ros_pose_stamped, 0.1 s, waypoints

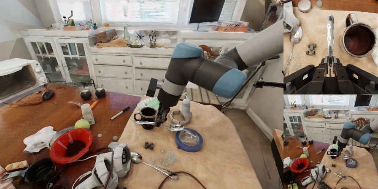R 582 88 91, 21 9 -97, 36 -93 -1, 10. Camera 437 448 451, 45 -73 -52, -85 -52 -1
pose: {position: {x: 0.5821, y: 0.0883, z: 0.0905}, orientation: {x: -0.977, y: -0.180, z: -0.114, w: 0.025}}
gripper: {position: 0.0098}

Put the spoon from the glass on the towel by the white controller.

pose: {position: {x: 0.5856, y: 0.0882, z: 0.1009}, orientation: {x: -0.977, y: -0.179, z: -0.112, w: 0.021}}
gripper: {position: 0.0001}
